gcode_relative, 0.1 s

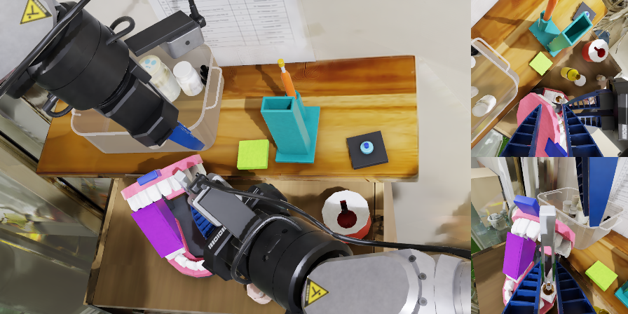R 395 72 77, 50 78 -37, 84 -54 1, 16. L 456 81 144, 0 -30 -95, -66 -72 22, 30. Camera 151 -195 717, 42 31 -85, 14 -95 -28

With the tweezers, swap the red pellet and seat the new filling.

T1 G91 G1 X0.0 Y0.0 Z0.0 A0.0 B0.0 C0.0 S8.8
T2 G91 G1 X0.0 Y0.0 Z0.0 A0.0 B0.0 C0.0 S29.8
